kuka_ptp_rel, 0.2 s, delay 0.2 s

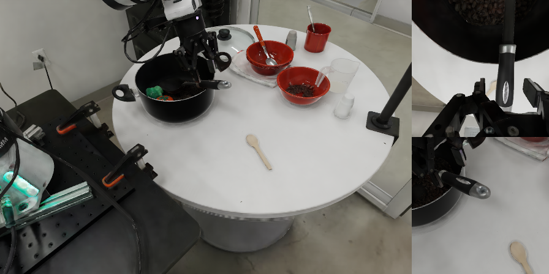R joints 40 33 -34 -134 -8 157 109, 494 -22 156, -2 -36 -93, 100 0 -2, 56. Camera 61 -480 617, 45 49 -75, 70 -71 -4

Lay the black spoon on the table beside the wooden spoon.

PTP_REL {A1 -0.36, A2 0.38, A3 0.23, A4 0.20, A5 0.16, A6 0.28, A7 -0.15}
GRIP(56.0)
